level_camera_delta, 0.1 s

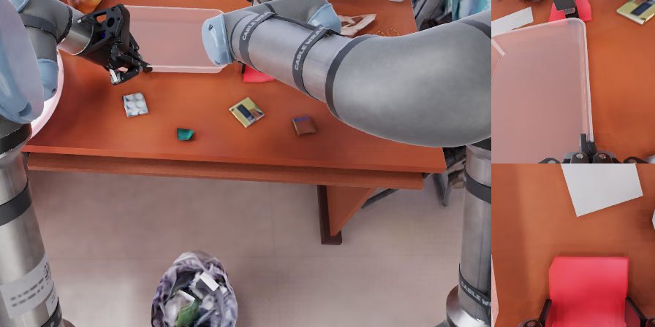R 133 862 681, 0 100 0, 100 0 2, 67. L -110 845 650, 63 75 21, 6 22 -97, 3. Camera 869, 11 88 46, 99 -12 0

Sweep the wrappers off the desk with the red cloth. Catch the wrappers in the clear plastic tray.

R509474496500501500460 L493475493500500500497
